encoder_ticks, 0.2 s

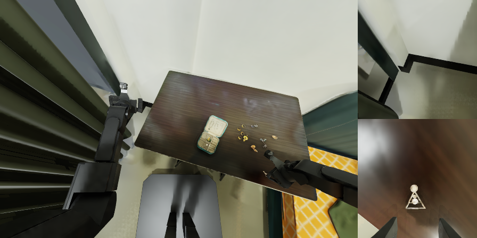R joints 10 68 47 -96 -48 0 42, 265 -416 31, 0 0 -100, 55 -83 0, 34. L joints 6 -9 0 86 -1 0 -36, 605 280 132, 83 11 -55, 2 -99 -17, 99. Torso joints 14. Base. Camera 215 27 643, 48 -1 -88, 1 -100 2
2164,2819,2582,951,1507,2044,2528,34,2112,1946,2053,3030,2039,2046,1640,99,14,0,0,2048

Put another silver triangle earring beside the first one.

2164,2817,2583,951,1507,2044,2528,34,2112,1946,2053,3030,2039,2046,1640,99,14,0,0,2048
